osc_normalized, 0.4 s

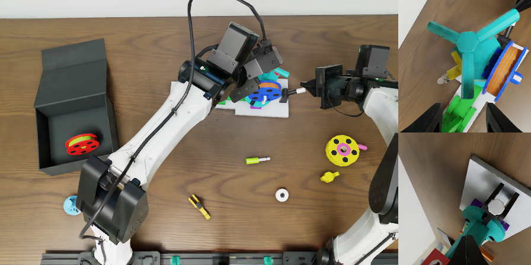R 458 -229 112, 48 52 -70, -79 -9 -61, 0. L 428 -60 225, 49 -41 -77, -83 -48 -28, 34. Camera 42 40 915, 33 2 -94, 0 -100 -2

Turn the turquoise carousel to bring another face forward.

[0.000, 0.000, 0.000, 0.000, 0.000, 0.000, 1.00, 0.001, -0.003, 0.000, -0.003, -0.003, 0.001, 0.26]
